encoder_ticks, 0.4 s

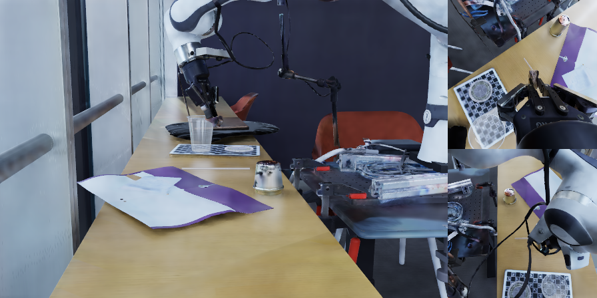R joints -22 54 -9 -61 14 88 4, 588 -271 157, -32 34 -89, 61 79 8, 19. Camera 625 1153 323, -5 -98 -19, -100 5 0
1792,2657,1940,1349,2212,3052,2090,19

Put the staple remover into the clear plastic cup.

1785,2584,1921,1267,2178,3166,1996,0
